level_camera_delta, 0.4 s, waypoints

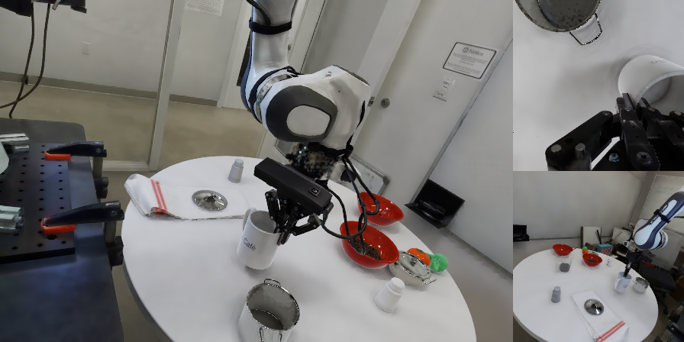R 158 373 509, -3 100 -1, -81 -2 59, 7. Camera 476, 12 42 90, 96 -28 0

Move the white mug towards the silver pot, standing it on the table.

R508522489500499497493
